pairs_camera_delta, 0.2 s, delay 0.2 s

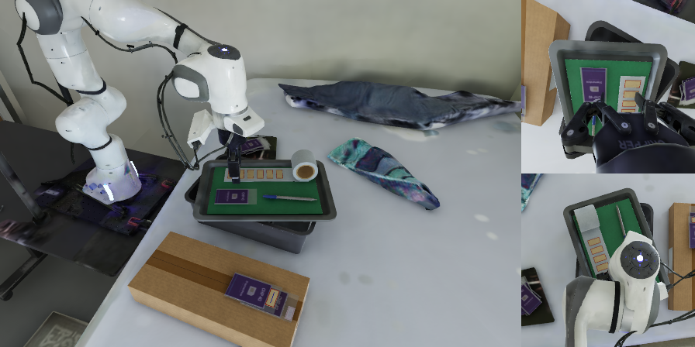R -67 -1 869, 2 76 65, -2 -65 76, 68. Camera 714, 0 -77 -64

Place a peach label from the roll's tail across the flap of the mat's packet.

position x=-21 y=-22 z=+27 rotation rx=-0.7 ry=+0.0 rz=+1.6 grip=-16
